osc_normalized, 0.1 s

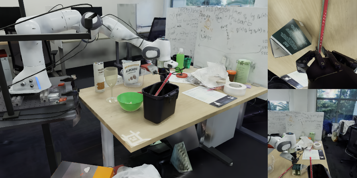R 784 -99 18, 7 -2 -100, 17 98 0, 25. Camera 189 -1250 561, 29 88 -39, 95 -31 0

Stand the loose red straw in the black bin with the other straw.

[0.000, 0.000, 0.000, 0.000, 0.000, 0.000, 0.42]
